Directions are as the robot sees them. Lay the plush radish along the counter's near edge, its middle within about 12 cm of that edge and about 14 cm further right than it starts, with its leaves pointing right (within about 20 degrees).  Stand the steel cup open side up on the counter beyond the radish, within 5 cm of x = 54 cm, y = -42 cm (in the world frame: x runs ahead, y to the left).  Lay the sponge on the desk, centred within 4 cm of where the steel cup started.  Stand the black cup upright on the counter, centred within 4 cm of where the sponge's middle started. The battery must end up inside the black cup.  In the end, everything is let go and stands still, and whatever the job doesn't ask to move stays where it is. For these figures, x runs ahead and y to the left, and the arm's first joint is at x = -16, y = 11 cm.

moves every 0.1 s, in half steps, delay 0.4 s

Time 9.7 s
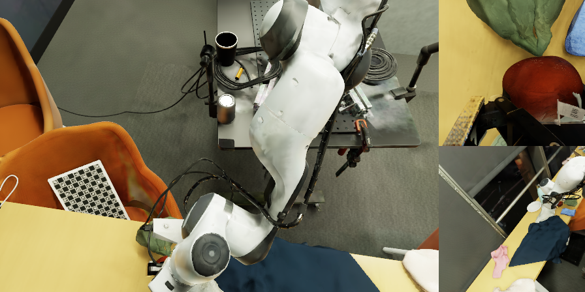C563 R462710265463593498593537506072e543594352

R496502502502498500490e498504502
R493504505502494498490e498506502
R491508511504490496490e496508502
R486512517505488494490e496510504
R482514520505486494490e494512503
R475514523507484495490e494514503
R473516525507480493490e493518505
R473520527507476493490e493520505
R473522529507474493490e493522505
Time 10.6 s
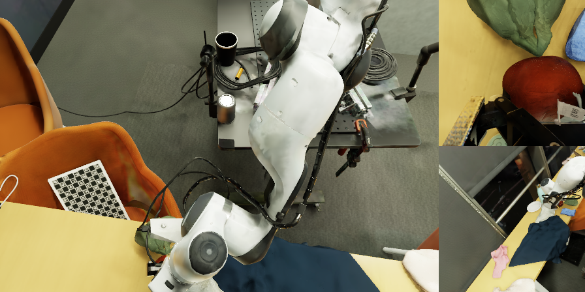C563 R462711266465594498593535511072e543594352

R472524531507472493490e493524505
R471524529505468492490e493526507
R469522529505466492490e493528507
R469522527503464494490e493528507
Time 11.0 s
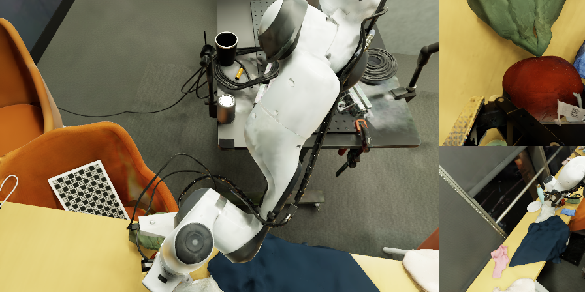C563 R458712270468595498592531522072e542595353

R469520525503462494490e493528507
R469520523502460496490e493528507
R470518521500458496490e493528507
R470516519500458498490e495528508
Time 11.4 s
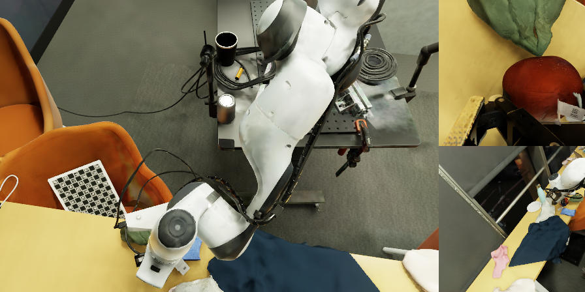C563 R454714275473596495589527538071e541596353

R470514517498458498490e495528508
R472512515498458500490e495528508
R473510511496456502490e495526508
R475508507496456504490e495526508
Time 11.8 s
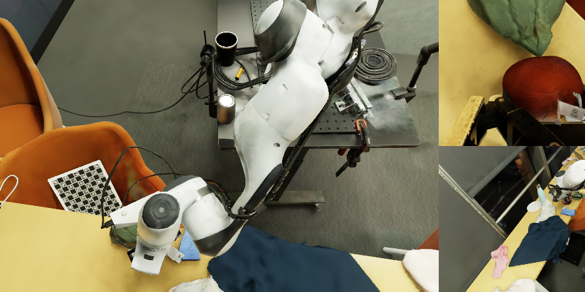C563 R448716279475596490580526555071e540598354

R477508506496456504490e497524508
R477506504495458506490e497524508
R478504500495460508490e497524508
R480504498493462507490e497524508
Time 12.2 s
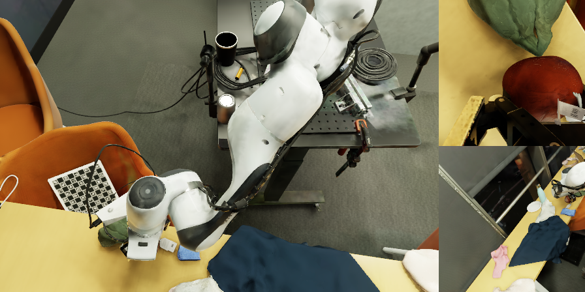C563 R442716283477596484567528569071e539600355

R483502494493464507490e497522508
R487502493495466508490e499522506
R489502491495468508490e499520506
R493502489495470508490e499520506
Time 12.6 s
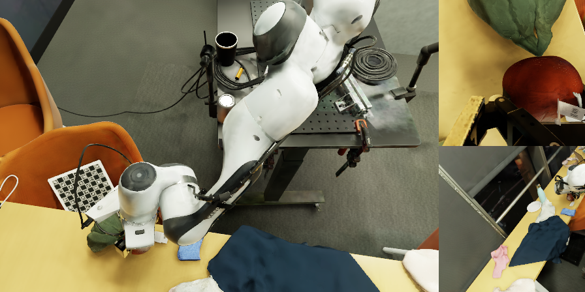C563 R436716285477594477551532580071e538601355

R495504487495474506490e499520506
R499504488496478504490e502518504
R504506486496482504490e502518504
R508508485496486502490e502516504
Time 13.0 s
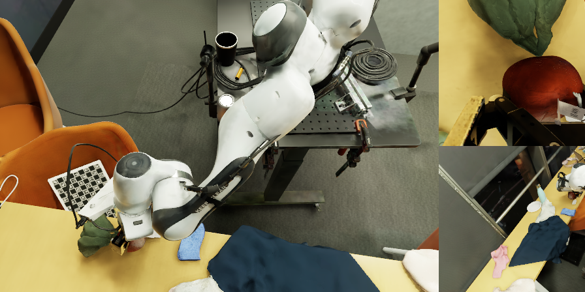C563 R432714286475593471536536586071e537602356

R512510483498490500490e502514502
R514510483498492498490
R514508483498494498490
R514508483498496498490
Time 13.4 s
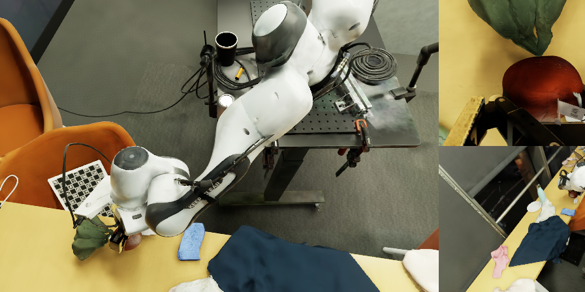C563 R429713287474591468527539588071e537603356

R514508483
R512508483
R507508487
R503506490
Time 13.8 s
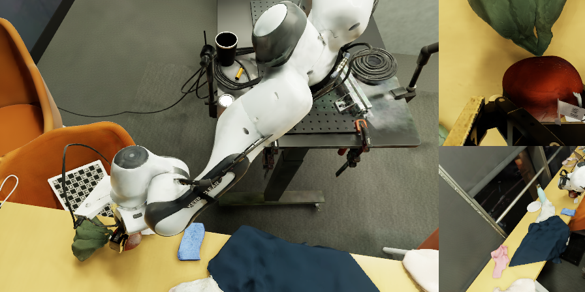C563 R429713287474591467525539589071e537603356

R498504496
hold
hold
hold
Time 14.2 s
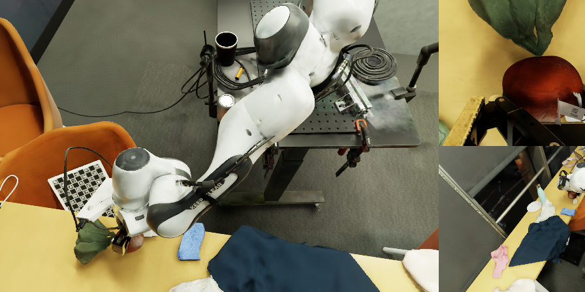C563 R431714285476591467524539589071e538604356

hold
hold
hold
hold
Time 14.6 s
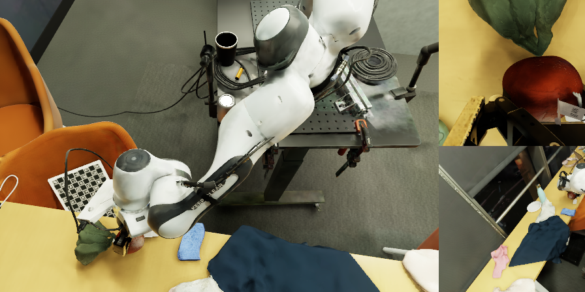C563 R431715285476591466523539589071e538605357

hold
hold
hold
hold
hold
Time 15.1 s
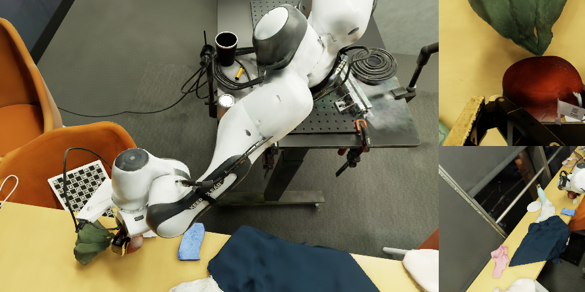C563 R431714285476591466524539589071e537605357

R502504500
R504508500
R504514502
R504522504e481500508
R502526502502498500490e477504512
R498526500
R493512493
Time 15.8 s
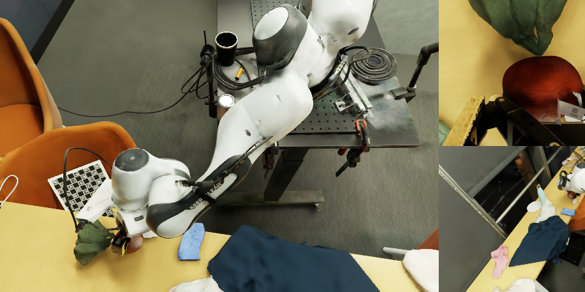C563 R431715285476591466524539589071e537605357

R489506491
R491506493499500506490
R492508495501500506490e481498510
R494508497501500506490e483496508
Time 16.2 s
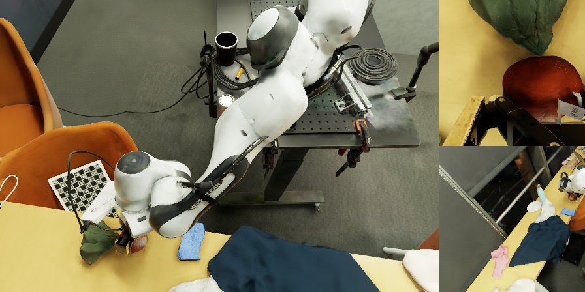C563 R432719286478592467524538589071e535606358

R494504497
R494494495498500504517
R496492496498500504517
R500494498500500502517
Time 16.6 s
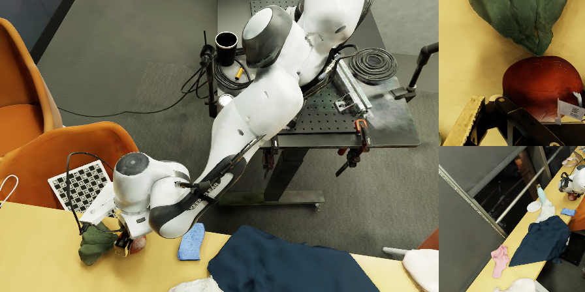C563 R432720285477592467524538589071e533607359

R502496498500500502517
R502498502500500502509
R502500504
R501502508
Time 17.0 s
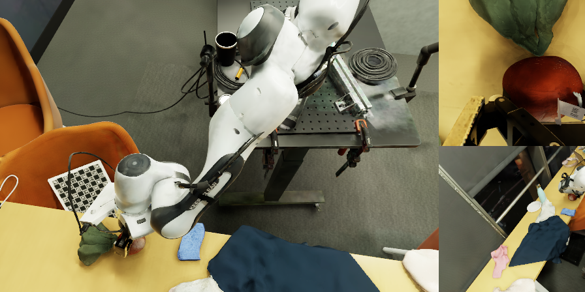C563 R431720285476591467524539589071e531607360

R501502508
R499500506
hold
hold
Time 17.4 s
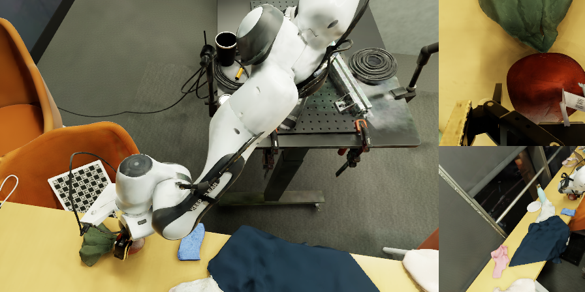C563 R431720284475591466524540589088e531606360

hold
R502496500
R502490502
R504478504
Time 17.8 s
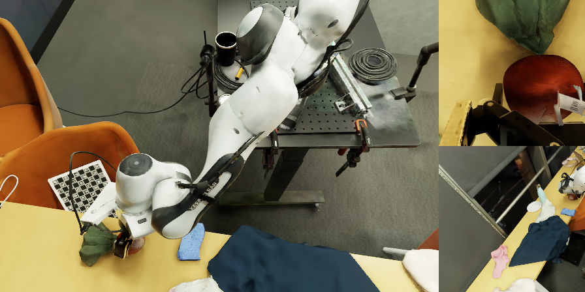C563 R431720285475591466524539589088e531606360

R506468505
R511464505e506442481
R517464506502500500500e510436479
R523468511508500503500
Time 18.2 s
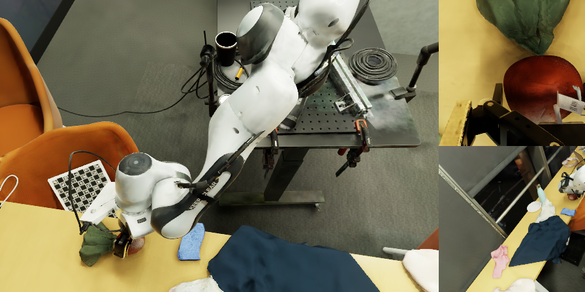C563 R430719285475591466523539589088e532605360

R521472514510500505500
R522474521515500508500
R524476523517500512500
R527472529521504512500e547456475
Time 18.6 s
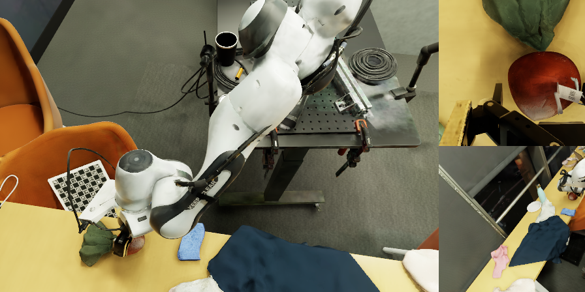C563 R431716285474591467523539589088e533600358

R526464535525508515500e555452474
R535450546527516509500
R546440555530522503500
R560426579536536500492
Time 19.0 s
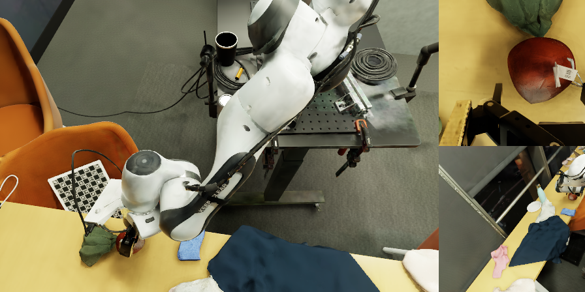C563 R435712286473592470519535592088e537594355

R574414597543548497492
R588404616551564497493
R595396627554574502500
R594390633557580512500
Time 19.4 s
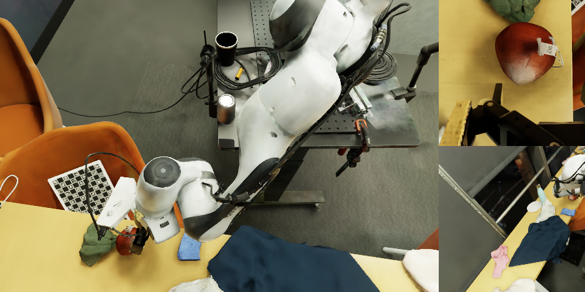C563 R443708290468594485521522595087e547587350

R592388631558580520500
R589388628559580531500
R585388622558578539500
R580388613557574545500
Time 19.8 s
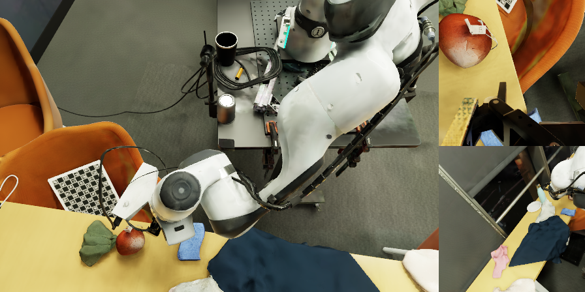C563 R456699303472595514542499591080e563580347

R577390609559570551500
R572394600557564552500
R566396592556560554500e528532503
R558404577552552554500e516526502
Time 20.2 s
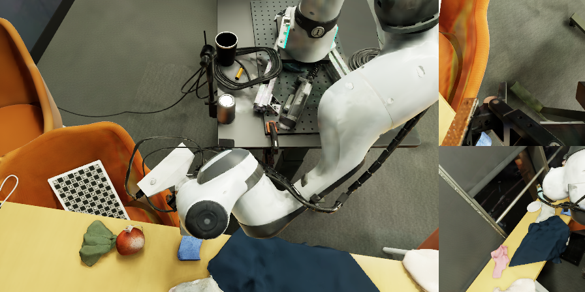C563 R475685323480583552572477565080e578578348

R551412564547546551500
R539426545539538545500
R531438534536530542500
R516450520528520535500
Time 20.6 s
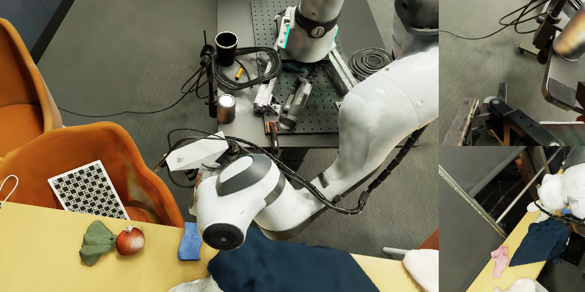C563 R492672341491560579592475530080e586579349

R507458509525514533500e490510497
R498468496517508528500e486504496
R495474487511506525500
R492478481506506521500
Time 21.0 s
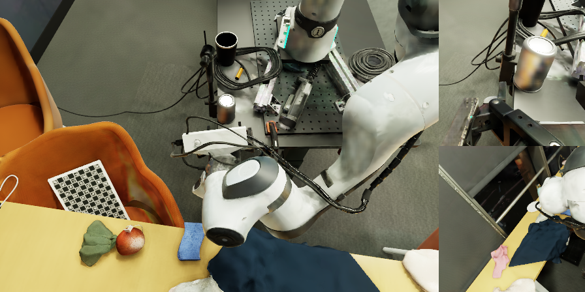C563 R502662354502540592599486504080e588580349

R490478477504504519500
R488478477502504516500
R489480475502504516500
R490484479500504514500
